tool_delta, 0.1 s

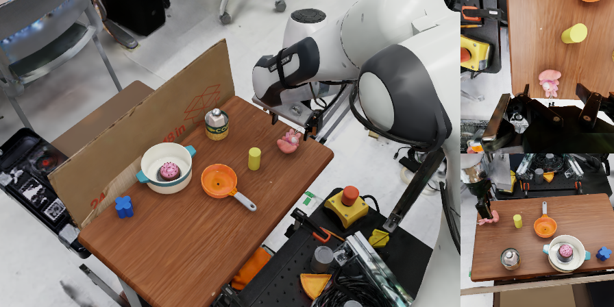R 155 874 751, 0 100 -1, -82 1 57, 88. Camera 954, 0 79 61, 100 0 0

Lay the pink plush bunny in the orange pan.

R499502506499499502499
